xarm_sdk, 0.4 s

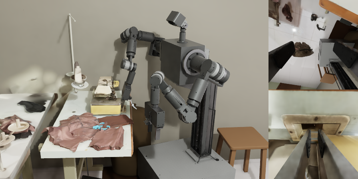R 382 -152 25, 29 -9 -95, 30 95 0, 13. L 379 415 87, 1 1 -100, 2 -100 -1, 86. Camera 950 1679 845, -32 -88 -34, -94 34 0
right.set_servo_cartesian([382.3, -152.5, 25.4, -180.0, 17.8, 162.5])
right.set_gripper_position(131)
left.set_servo_cartesian([378.6, 414.9, 86.7, -179.7, -0.5, 1.4])
left.set_gripper_position(850)

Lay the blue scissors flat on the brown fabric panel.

right.set_servo_cartesian([377.9, -151.3, 35.0, -179.9, 17.8, 162.5])
right.set_gripper_position(118)
left.set_servo_cartesian([378.7, 414.8, 86.9, -179.7, -0.6, 1.4])
